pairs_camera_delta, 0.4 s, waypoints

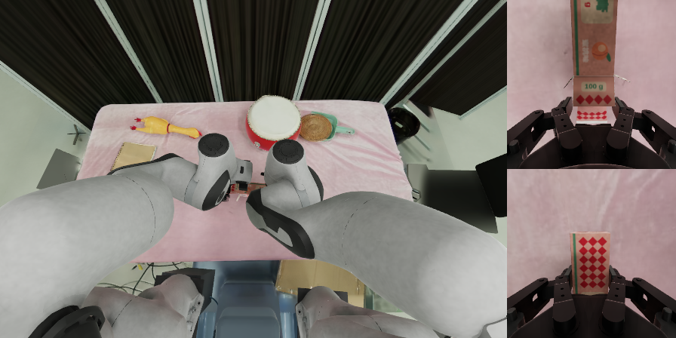R 72 80 780, -1 37 93, -9 93 -37, 44. L -93 66 790, -1 37 93, -9 92 -37, 59. Camera 857, 1 -37 -93

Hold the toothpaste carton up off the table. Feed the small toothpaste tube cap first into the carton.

R: position x=+0 y=+0 z=+0 rotation rx=+0.0 ry=+0.1 rz=+0.0 grip=-40 | L: position x=-7 y=-2 z=-4 grip=+9
